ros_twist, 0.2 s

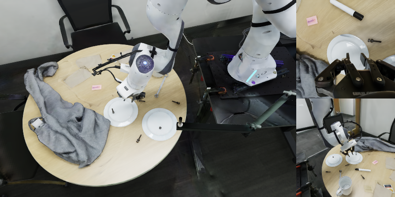R 562 -8 87, 24 -20 -95, -94 19 -28, 37. Camera 546 524 925, -9 -53 -85, -99 16 0

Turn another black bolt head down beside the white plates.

twist: {linear: {x: -0.052, y: -0.015, z: 0.002}, angular: {x: -0.29, y: 0.02, z: 0.62}}
gripper: {position: 0.036}
